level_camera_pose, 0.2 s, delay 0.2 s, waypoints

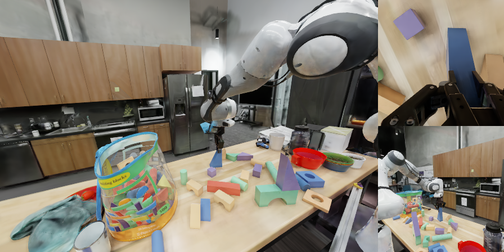R 161 365 708, 0 100 0, -3 0 100, 27. Camera 475, -2 27 96, 100 7 0
R540591427500600500497500600027

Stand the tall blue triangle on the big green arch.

R540590427500600500498500600000
